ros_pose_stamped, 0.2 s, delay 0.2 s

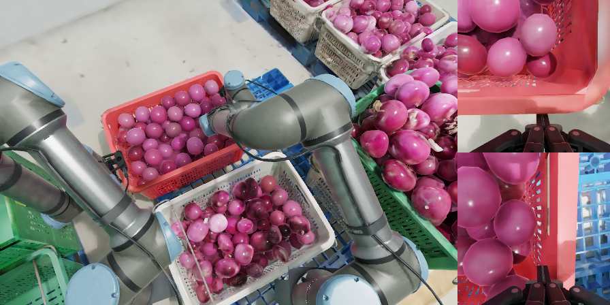R 696 -43 273, 7 -11 -99, 47 -87 13, 1. L 383 444 278, 4 -7 -100, -88 -48 -1, 0. Camera 44 -10 1396, 40 1 -92, 4 -100 1
right_pose: {position: {x: 0.6960, y: -0.0428, z: 0.2730}, orientation: {x: 0.967, y: 0.246, z: 0.018, w: 0.062}}
right_gripper: {position: 0.0006}
left_pose: {position: {x: 0.3834, y: 0.4442, z: 0.2778}, orientation: {x: 0.858, y: -0.512, z: 0.037, w: 0.019}}
left_gripper: {position: 0.0004}

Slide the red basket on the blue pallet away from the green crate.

right_pose: {position: {x: 0.7074, y: -0.0643, z: 0.2729}, orientation: {x: 0.961, y: 0.268, z: 0.016, w: 0.064}}
right_gripper: {position: 0.0002}
left_pose: {position: {x: 0.3732, y: 0.4149, z: 0.2800}, orientation: {x: 0.871, y: -0.490, z: 0.036, w: 0.017}}
left_gripper: {position: 0.0000}
